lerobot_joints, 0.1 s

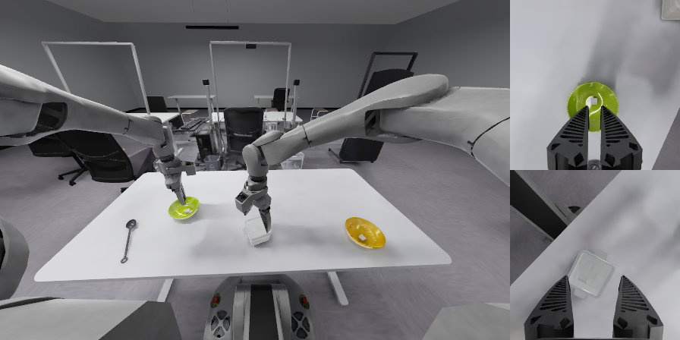R joints 32 -17 -117 -103 22 -30 60, 288 23 82, 0 0 -100, 66 75 0, 119. L joints -44 48 144 -79 -47 33 -54, 402 391 92, 0 0 -100, -93 -36 0, 28. Base. Camera -114 27 616, 84 1 -55, 1 -100 0
{"right_j1.pos": 31.8, "right_j2.pos": -17.1, "right_j3.pos": -117.2, "right_j4.pos": -103.4, "right_j5.pos": 22.1, "right_j6.pos": -30.1, "right_j7.pos": 60.1, "right_grip.pos": 99, "left_j1.pos": -44.4, "left_j2.pos": 47.8, "left_j3.pos": 143.5, "left_j4.pos": -79.5, "left_j5.pos": -46.6, "left_j6.pos": 32.7, "left_j7.pos": -54.2, "left_grip.pos": 23, "forward.pos": 0.0, "left.pos": 0.0, "turn_left.pos": 0.0}

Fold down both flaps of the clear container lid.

{"right_j1.pos": 33.3, "right_j2.pos": -17.1, "right_j3.pos": -119.8, "right_j4.pos": -100.2, "right_j5.pos": 12.3, "right_j6.pos": -6.9, "right_j7.pos": 62.0, "right_grip.pos": 100, "left_j1.pos": -44.4, "left_j2.pos": 47.8, "left_j3.pos": 143.5, "left_j4.pos": -79.5, "left_j5.pos": -46.6, "left_j6.pos": 32.7, "left_j7.pos": -54.3, "left_grip.pos": 24, "forward.pos": 0.0, "left.pos": 0.0, "turn_left.pos": 0.0}
